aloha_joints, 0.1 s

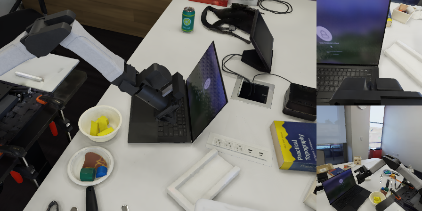R joints 21 150 101 5 1 1, 560 213 81, 68 25 -69, 34 -94 0, 0. Camera 732 -445 845, -23 67 -71, 95 32 0
[0.365, 2.609, 1.763, 0.082, 0.011, 0.020, 0.00]

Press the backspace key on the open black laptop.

[0.373, 2.668, 1.792, 0.061, 0.003, 0.002, 0.00]
